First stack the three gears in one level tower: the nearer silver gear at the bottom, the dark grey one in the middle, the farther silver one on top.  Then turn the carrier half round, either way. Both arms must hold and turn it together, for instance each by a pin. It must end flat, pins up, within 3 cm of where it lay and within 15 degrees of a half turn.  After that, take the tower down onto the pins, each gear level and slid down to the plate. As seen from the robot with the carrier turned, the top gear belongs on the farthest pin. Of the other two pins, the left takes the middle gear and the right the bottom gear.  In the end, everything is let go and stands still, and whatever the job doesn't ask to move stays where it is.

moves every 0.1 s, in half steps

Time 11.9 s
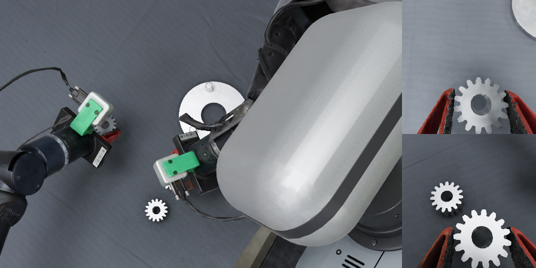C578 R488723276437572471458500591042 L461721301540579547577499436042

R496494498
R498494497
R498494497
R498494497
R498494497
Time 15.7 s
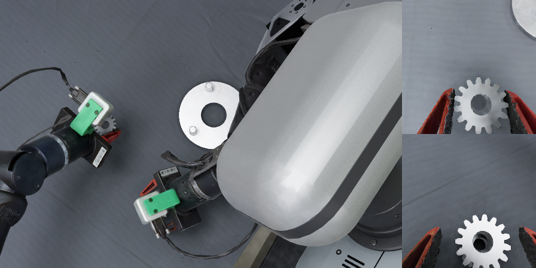C578 R480727261435570470458500591063 L461720301541578547575500434042

R535472532 L517492451498524501490
R564470562500508497500 L526488415497538500490
R585480592502514496500 L529484393497548500490
R599492608504516495500 L528484391496546498490
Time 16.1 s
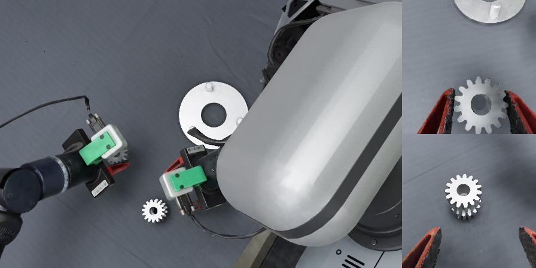C578 R493721272434571474463500593063 L468718285552579532552500415042

R605500612503518493500 L524486402497540500490
R607506613503518493500 L518490428497530500490
R607508615503518493500 L514492448497520500490
R599514604503516493500 L509494474499510498490
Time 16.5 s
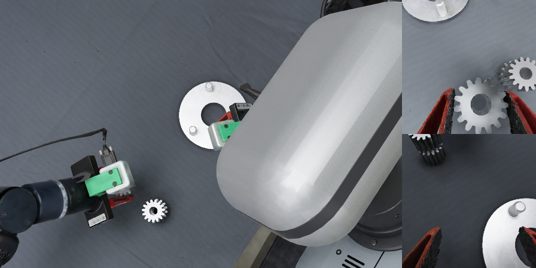C578 R512721292434573481474501597063 L471716273557579521534500406042

R590514595505514494500 L503496488
R567516570504512495500 L501500494
R549516551502508496500 L502500496
R524510527 L502500496
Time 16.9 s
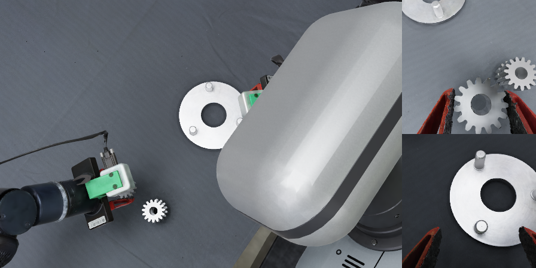C578 R524724305435575487480500598063 L471716272557579521533500406042

R510502510 L501500494
hold
hold
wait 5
L511500492
